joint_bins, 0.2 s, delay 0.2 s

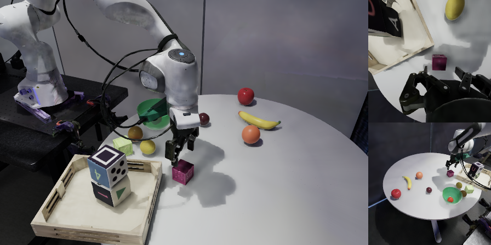R joints -4 44 -9 -95 10 139 -6, 669 -137 89, 0 0 -100, 17 98 0, 88. Camera 954 -795 721, -32 76 -57, 92 39 0

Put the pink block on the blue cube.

127 138 130 132 129 134 128 255
